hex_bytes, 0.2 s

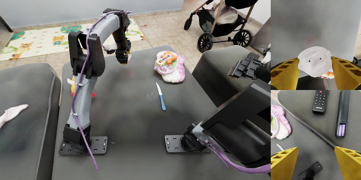R 434 334 286, 26 88 39, 82 2 -57, 87. L -48 457 561, 19 98 8, 14 -11 98, 67. Camera 570, 1 81 58, 100 -1 0

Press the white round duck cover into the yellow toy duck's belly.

7AE6D47E68B58C468E0EE7DC8187637DE6D281A54A
